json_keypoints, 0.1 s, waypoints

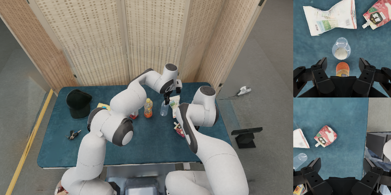R 328 -308 302, -1 1 -100, -100 0 1, 85. L 566 -185 216, 0 1 -100, -100 -2 0, 65. Camera -115 -26 1236, 57 -2 -82, -3 -100 0
{"right": {"points": [329.8, -309.5, 422.0, 380.5, -307.6, 301.3, 275.6, -308.0, 302.8]}, "left": {"points": [566.2, -185.5, 336.3, 523.8, -185.5, 216.2, 609.0, -183.9, 216.4]}}

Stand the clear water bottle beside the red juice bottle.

{"right": {"points": [328.1, -308.8, 422.3, 379.3, -306.8, 301.7, 274.3, -307.2, 302.9]}, "left": {"points": [572.0, -194.5, 327.9, 529.4, -195.6, 208.0, 614.2, -192.6, 207.9]}}
